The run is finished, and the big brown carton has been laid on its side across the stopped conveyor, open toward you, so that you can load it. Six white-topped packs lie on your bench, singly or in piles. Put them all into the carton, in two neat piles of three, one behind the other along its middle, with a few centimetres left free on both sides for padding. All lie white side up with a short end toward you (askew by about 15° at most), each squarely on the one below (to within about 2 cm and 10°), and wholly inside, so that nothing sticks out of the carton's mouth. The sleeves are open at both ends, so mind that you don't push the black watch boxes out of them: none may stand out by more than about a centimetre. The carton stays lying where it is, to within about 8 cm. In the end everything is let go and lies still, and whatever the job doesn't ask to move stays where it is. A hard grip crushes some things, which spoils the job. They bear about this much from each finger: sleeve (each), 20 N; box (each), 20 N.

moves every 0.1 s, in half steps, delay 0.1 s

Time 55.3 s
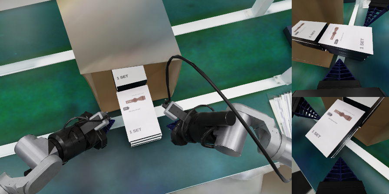C573 R515728296445581521553514584000e607665250 L470727301562562549554512417000e393662215

R499508458492514492540 L493508502501482490500
R505514452488526484540 L487510509504472486500
R480512453486526484540 L485518502502468486500
R462512473488526484539 L484514504502468486500
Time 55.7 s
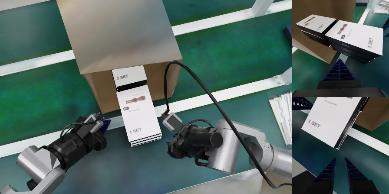C573 R517732284460589522570514570037e602671250 L466730302555556562571508430000e395670206

R455512483488528484525 L490518514503470488500
R457514484486528484510 L496524522503470490500
R454514485488528484500 L501530534502472492500
R456516486488528482500 L503536542504474495500
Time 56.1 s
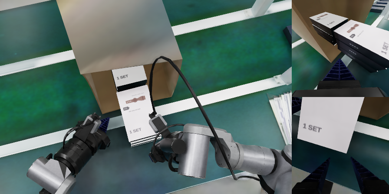C573 R509734280476595520585511552069e584680257 L465734306544550575585504448000e406684197

R457520490486528482500e410496548 L507536543503476497500
R458526501486530482500e416482550 L508538539503478497500
R466526520492522483500 L504532532503486497500
R470526525493516488500 L500530523499494498500
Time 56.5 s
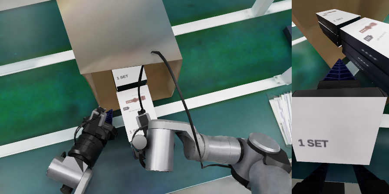C573 R500739279492599514595503532069e566680265 L466741315532547582592504462000e422694197

R482514535495510495500e471472531 L497524518
R488502536e489462539 L501518513e518506511
R493498548 L501516502498500501500e516506502
R488498551504502499500 L497516497
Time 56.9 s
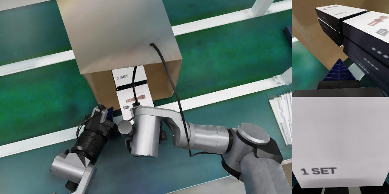C573 R496741286496599511596501527069e560676270 L466744318531547583593503463000e425695199

R486496558 L495514495
R481496561e481462530 L497514495
R481496568e479458532 L497514495
R487494571 L495514495
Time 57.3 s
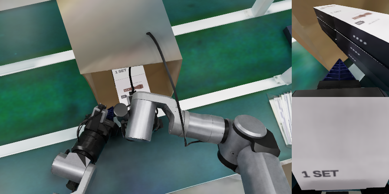C573 R493741296496599511596501526069e556671275 L466744318531546583593503463000e426695199

R485496569506502500500 L495514495
R481496568506502502500 L497514495
R483494570510502503500 L497514495
R485494562514502504500 L497514495
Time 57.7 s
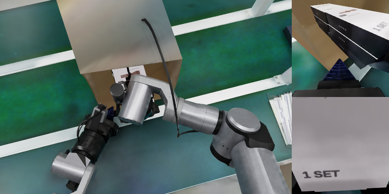C573 R491741309496599514597500526069e550666278 L466744318531546583593503463000e426695199

R489496541510502503500 L495514495
R491498533508500502500 L495514495
R488498536508500502500 L497514495
R490496537510500503500 L497514495
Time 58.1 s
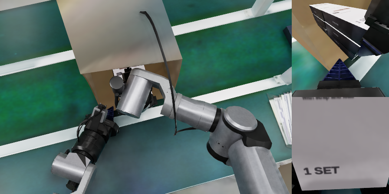C573 R489741317495598519597500525069e548665278 L466744318531546583593503463000e426695199

R492496529508500502500 L497514495
R494496523 L495514495
R494496521506500500500 L495514495
R494496521506500502500 L497514495
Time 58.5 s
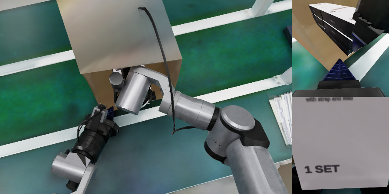C573 R488741321494597522597500525069e546664278 L466744318531546583593503463000e426695199

R493496525508500502500 L497514495
R493494527508500502500 L498514493
R493492527510500503500 L498514493
R496492524508500500500 L498514493
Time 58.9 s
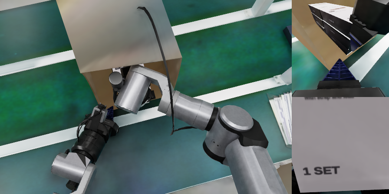C573 R487741322494597523597500526069e545664278 L466744319531546583593503464000e426695199

R497492520506500500500 L498512493
R497492518 L500512494
R499490518506500502500 L500512494
R500490516506500502500 L498512493
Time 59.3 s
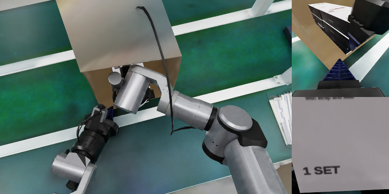C573 R487741323494597524597500526069e545664278 L466744319531546583593503464000e426695199

R500492516506500502500 L498512493
R497492518 L500512494
R497492518 L500512494
R498492516 L498512493
R505492489510500503500 L499490475498504501500
R511492459515500504500 L499468458498508501500
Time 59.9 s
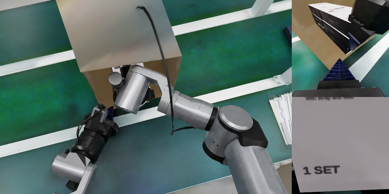C573 R487741323494597524597500526069e545664278 L466744319531546583593503464000e426695199

R509496451510498503500 L503462468501508498500
R507494444508496502500 L507450469503508497540
R514482450514500504500 L501450452502510501540e467484460
R513482445512498503500 L501450452502510501540
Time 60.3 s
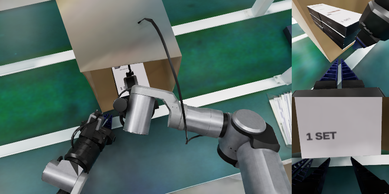C573 R490739314491593534597500524069e556668277 L465739309535549580591503458021e418692192

R516456448512496503500 L498436454502506499529
R524428451514498504500 L495420449502502499516
R516434463514498504500 L499428458504500499505e499492452
R507452473509498505500 L502444471e508498463
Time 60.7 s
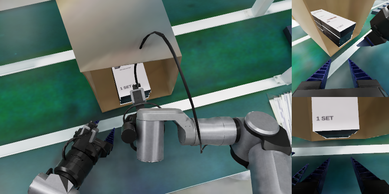C573 R495729304490590543597499525069e564668276 L463728298537550578589503455059e413689183

R504476486e512482509 L503468488
R499492496e506484510 L504482501
L503490503
L503490503
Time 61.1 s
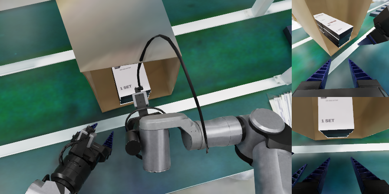C573 R496724302489589545597500525069e566666277 L463724295537550578589503455059e414689179

L503490503
L503492503
L501494502
L502496501
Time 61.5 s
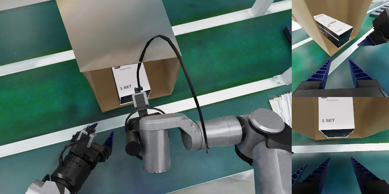C573 R495724302488588545597500525069e566666277 L463723295538549579589503455059e414689179

hold
hold
hold
hold
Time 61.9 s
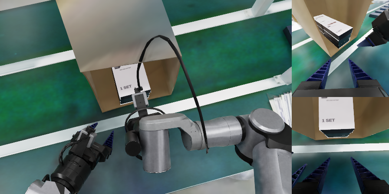C573 R495724302488588545597500525069e566666277 L463723295538549579589503455059e414689179

hold
hold
hold
hold
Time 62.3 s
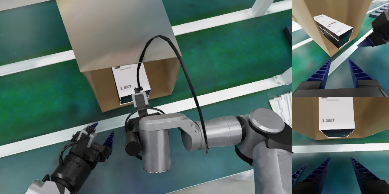C573 R495724302488588545597500525069e565666277 L463722295538549579589503455059e414689179

hold
hold
hold
hold
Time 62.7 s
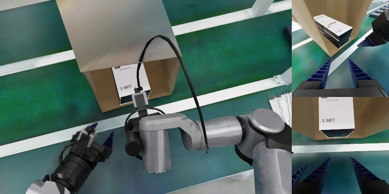C573 R495724302488588545597500525069e565666277 L463722295538549579589503455059e414689179

hold
hold
hold
hold
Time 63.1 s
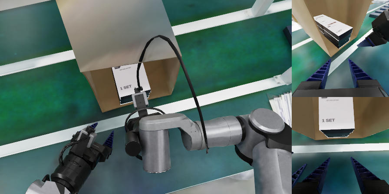C573 R495724302488588545597500525069e565666277 L463722295538549579589503455059e414689179

done
